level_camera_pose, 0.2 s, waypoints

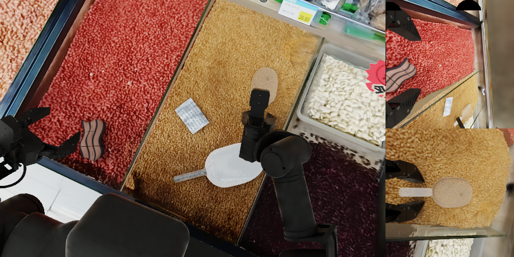R 216 1074 329, 20 83 52, 97 -11 -20, 47. L -344 953 281, 49 57 66, 79 2 -61, 108. Camera 1083, 0 97 26, 100 0 0
R554769332520583552597489480047 L414738320549557566579502439108

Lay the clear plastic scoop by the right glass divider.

R554769332520583552597489480002
